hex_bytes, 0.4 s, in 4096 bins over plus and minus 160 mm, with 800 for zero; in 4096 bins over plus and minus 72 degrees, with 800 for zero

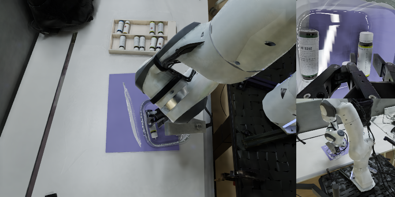R 22 811 316, -39 92 -7, -90 -40 -18, 31. Camera 842, 0 89 46, 100 0 0

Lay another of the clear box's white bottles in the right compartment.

8027FC8088008008009FD
